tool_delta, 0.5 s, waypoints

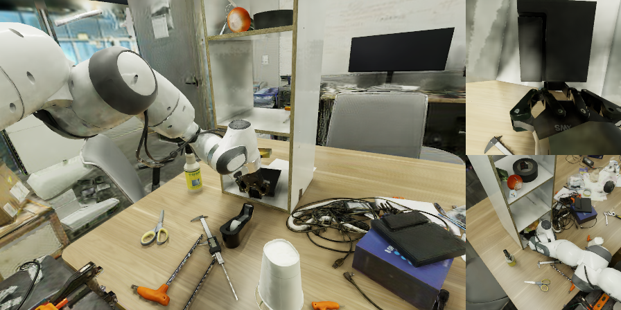R 53 530 771, 12 95 28, 92 -1 -38, 37. Camera 563, -3 41 91, 100 7 0

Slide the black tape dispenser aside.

R500499499500500500518
